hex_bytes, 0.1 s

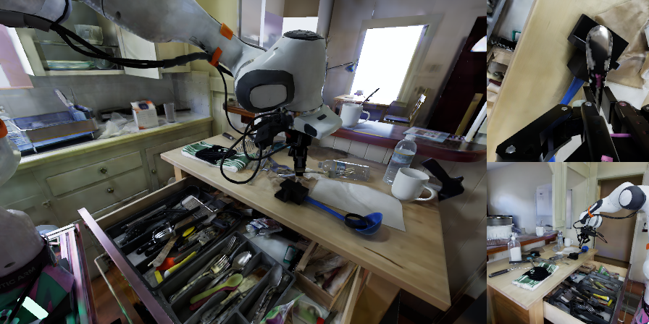R 171 275 504, 20 94 29, 20 -32 93, 14. Camera 415, 1 45 89, 100 -3 0

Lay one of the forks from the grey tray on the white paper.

79186E8357E17F3850FFF
